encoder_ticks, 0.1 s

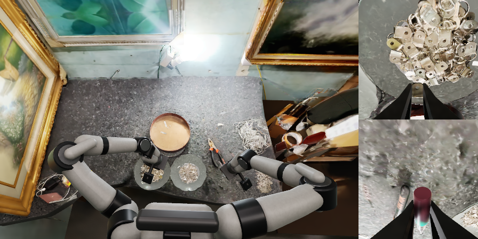R joints -75 66 -105 -112 -105 -35 -6, 284 -219 67, 14 12 -98, -63 77 0, 16. L joints 48 148 64 -140 -19 -28 -43, 299 117 60, 6 0 -100, 30 95 2, 13. Camera -48 -11 1160, 48 3 -88, 5 -100 0
1191,2794,852,778,857,1646,1974,16,2598,3733,2778,457,1836,1726,1564,13

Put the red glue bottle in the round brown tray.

1207,2727,900,809,918,1617,1939,2,2604,3751,2783,498,1848,1737,1571,0
